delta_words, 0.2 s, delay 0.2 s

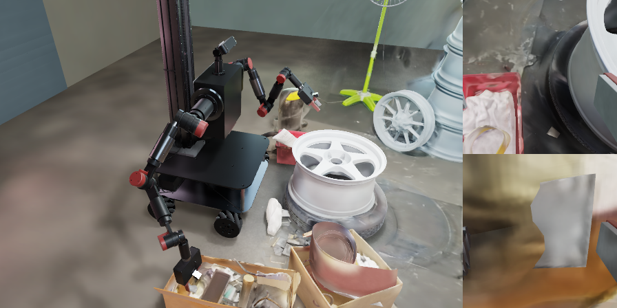R -177 1370 971, 9 99 -5, -48 0 -88, 65. L 531 964 1924, 70 68 -22, -29 -1 -96, 70. Base. Camera 1467, 0 56 83, 100 0 0

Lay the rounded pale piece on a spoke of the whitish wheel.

R right 6 up 6 away 3 ccw 3 close 1 L right 0 tipaway 0 B500500500
